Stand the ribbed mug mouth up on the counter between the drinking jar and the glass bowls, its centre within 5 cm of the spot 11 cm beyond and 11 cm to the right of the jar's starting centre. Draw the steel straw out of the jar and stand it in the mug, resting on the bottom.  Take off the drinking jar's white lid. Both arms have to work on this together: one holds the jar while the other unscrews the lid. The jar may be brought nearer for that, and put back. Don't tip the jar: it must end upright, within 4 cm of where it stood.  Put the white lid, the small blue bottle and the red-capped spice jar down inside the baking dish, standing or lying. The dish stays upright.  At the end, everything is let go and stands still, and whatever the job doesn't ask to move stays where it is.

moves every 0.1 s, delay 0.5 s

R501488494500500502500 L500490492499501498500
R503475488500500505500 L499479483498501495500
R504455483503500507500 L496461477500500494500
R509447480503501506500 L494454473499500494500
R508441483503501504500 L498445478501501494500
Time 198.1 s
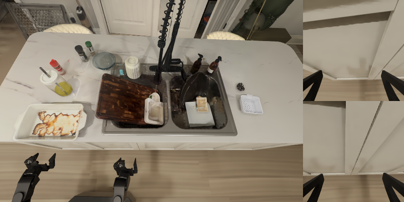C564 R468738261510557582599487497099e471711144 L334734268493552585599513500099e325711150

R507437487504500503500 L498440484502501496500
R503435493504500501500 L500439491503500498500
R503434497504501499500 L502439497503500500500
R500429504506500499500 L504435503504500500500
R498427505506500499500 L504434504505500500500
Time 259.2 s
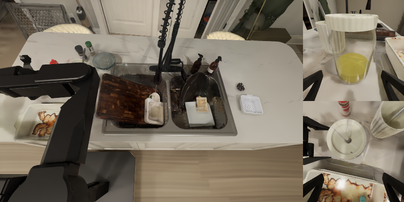C564 R365643350490590542597499524099e438591324 L343674360597513519519500402099e286632289

R494507503 L500497502
R493506502 L500497502
R493507502 L500498502
R493507501 L501498502
R494505499 L501498501
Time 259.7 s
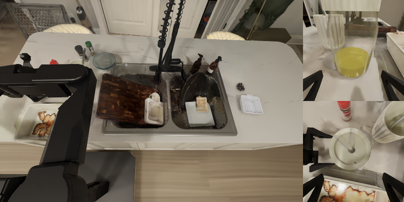C564 R363645353491590542597499523099e435593324 L343678360597513519519499402099e287632290

R495502498 L501497501e498494502
R494501496 L500496501e498493502
R495501496 L498498500
R495501496 L496499500
R495501496 L496499500
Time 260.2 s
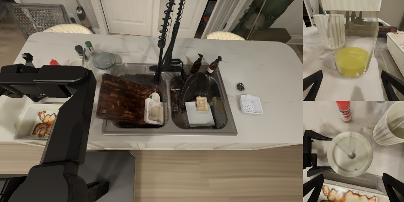C564 R362647355491590542597499523099e434595324 L343678360597513519520499402099e288632291

R495501496 L497499500
R497500498 L498498500
hold
hold
hold
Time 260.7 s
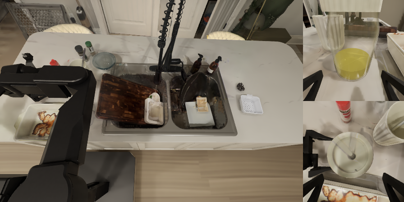C564 R361647355490590542597500523099e434595324 L344678361597513519519500402099e288631291

hold
hold
R500505502 L507500501
R499512503 L513501502
R500517505 L519501501
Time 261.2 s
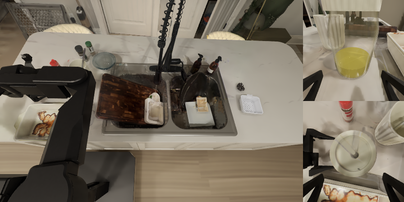C564 R360648354490590542597500524099e433597323 L343678360597513519520500402099e288631291

R499516506 L525500501
R499509510 L527501500
R498505512 L525503499
R499501510 L516502498
R499500509 L515501499
R499500508 L515502499
R499500508 L518502499
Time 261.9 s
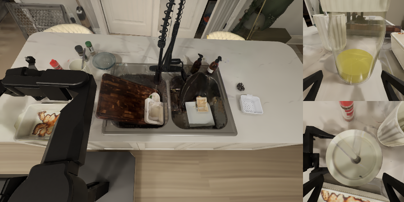C564 R359654357489590541597500525099e433600323 L348678363597515520520501402099e289632292

R500500506 L514502498
R499499505 L513502498
R498499506 L513502498
R498499507 L515502498
R500499508 L516502498
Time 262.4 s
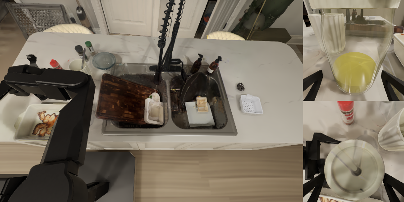C564 R359654361489590542597500524099e431601323 L353679363597515520520501402099e291634293

R500498505 L513501498
R500498502 L510500498
R499498500 L508501497
R500498500 L507501497
R500498500 L507501497
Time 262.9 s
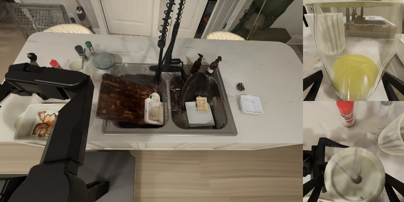C564 R358654364489590542597500524099e431601323 L356679364597515520520501402099e292635293

R500498501 L507500498
R500498501 L504499499
R500498500
hold
hold
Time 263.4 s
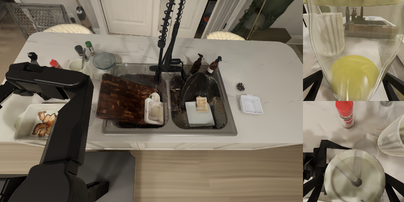C564 R358654364490590542597500524099e430601323 L357680364597514520520500402099e293635293

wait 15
R500499500501500500461 L500499500500500500461
R500498501501500500461 L500499500500500500461
R499499500500499500468 L500499500500500500466
R499499500500499500468 L500500500500500500466
R500499500500500500468 L500499500500500500466
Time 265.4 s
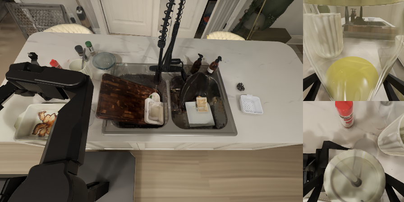C564 R358655364490590542597500524099e430601323 L358680363597513519519500402099e294636293

R500499500500495500490
R499499500500490500490
R501498499500485500490 L502499499
R502498499501482500490 L503499499
R502498498501480500490 L504499499
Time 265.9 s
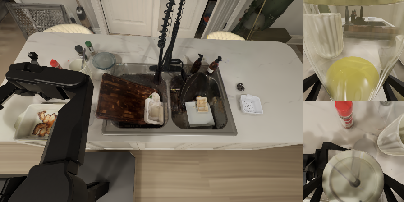C564 R358655364490590542597500523093e431601323 L358680364597513520520500402095e294636293

R502498498500481500490 L503499499
R502498498500481500490 L503499499
R502498499500481500490 L503499499
R502498499500482500490 L503499500
R502498500500482500490 L502499500
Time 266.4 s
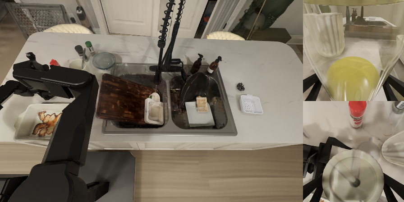C564 R357655365479590538587500549093e437600323 L357680364597513521521501402095e293636293

R501498500500482500490
R501498500500482500490e508500500
R501498501500482500490e506501500
R500498501500483501490
R500498501500483501490
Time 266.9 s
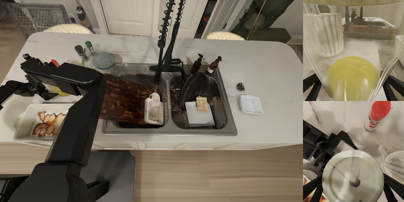C564 R357655364467590528565500576093e444598324 L357679363597513520520500402095e293636293

R500498501500483501490
R500499501500482500490
R498498502500482500490 L498499502
R496498502501483500490 L496499502
R495500502500483500490 L496500502
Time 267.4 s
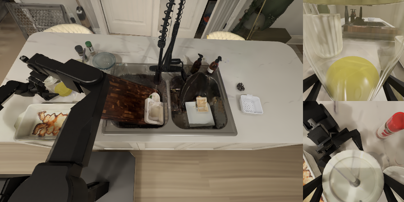C564 R358654363459590514532500595093e446596324 L358679363597513519519500402095e294636293

R495501501500483500490 L496500502
R495501502501483499490 L496500502
R495501502501487499490 L496500501
R495501502500490499490e475499497 L496501501
R496498501500494500490 L497500500
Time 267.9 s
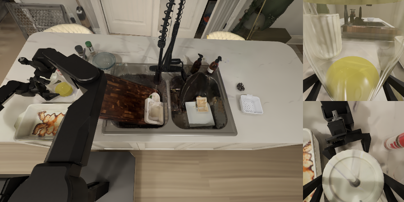C564 R359653363456590498498501600093e442593324 L359679363597513519519500402095e294636294

R496494502499498501490 L497500501
R497495501 L498500500
R497493501 L498500500
R497491501
R497489501
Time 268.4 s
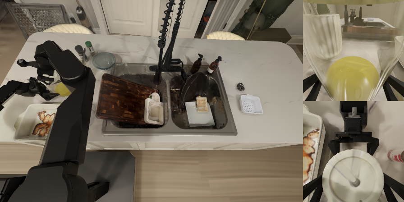C564 R358653363459591490477500597093e434591324 L359679363597512519519500402095e294636293

R497491501
R497494501
R498496500
R498497500
R498497500
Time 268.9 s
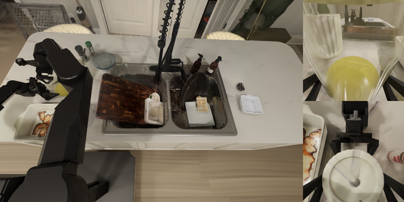C564 R358651363459590489476501597093e432591323 L359679363597512519519500402095e294636293

R498497500
R499498500
hold
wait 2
R500487497 L499499500500500500514
R501476493501501500490 L499499500500500500506
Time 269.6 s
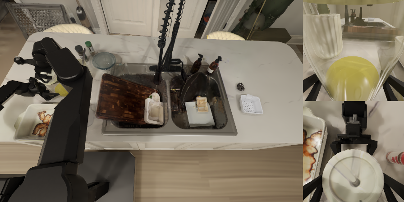C564 R357650363458590489476500597093e433590324 L359679363597512519519500402095e294636293

R506483481502503500490 L494499499500500501505
R515498472501506500490 L491497497
R516509466499503500490 L491497497
R510514460497502500490 L491497496
R509517459497504500490 L491496495
R512516460498503500490e530524498 L488495496
R514517462499504499490e529526496 L480492497500500501500
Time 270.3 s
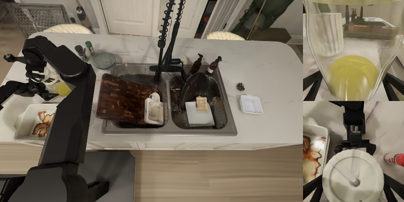C564 R357642359457590496485497599093e440588324 L356680363597513521521500402099e293636293

R511517461498505500490 L475490497
R511515462499504500490 L473489499501499501500
R512515464499504500490 L481486509499494504500
R513517463499505499490 L489482516497491506500
R513519465499505499490 L495477518499492504500
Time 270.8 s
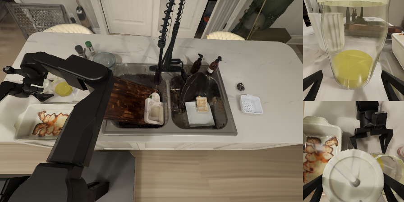C564 R359646342456590498494499600093e454593324 L348679361597514520521499402099e289633291

R512523464499503499490 L499480515498492504496
R513529466499504499490 L501482515497491505500
R512530468498503498490e508533492 L502483513499493505500e494497494
R511535472497502498490e506535491 L502480514499493505500e494494496
R507539478497503499490 L502481515497492507500
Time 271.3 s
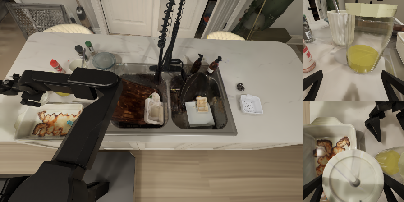C564 R361650325455589503504499600093e460602322 L338674367592524531532497405099e284630288

R508538484499503499490 L505479514499494506500
R507541486 L507477514499494506494
R507543488 L505474518499492505494
R507543491498501497490 L506473516500494505500
R508540496498502496490 L506474516500494505500
